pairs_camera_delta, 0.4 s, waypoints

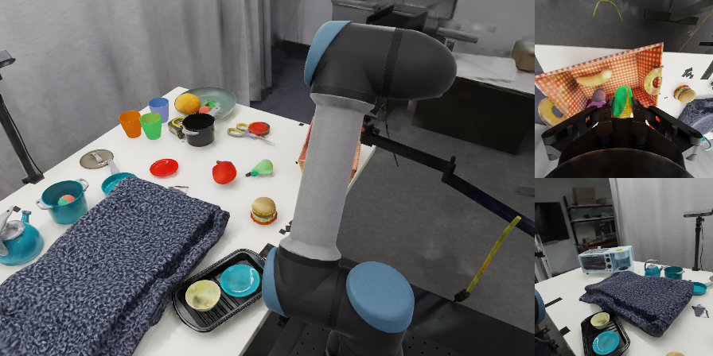R 218 -146 1335, -35 72 59, -44 43 -79, 32. Camera 892, 0 -77 -64

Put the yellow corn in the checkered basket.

position x=+0 y=+11 z=+8 rotation rx=-0.5 ry=+1.0 rz=+2.0 grip=-31
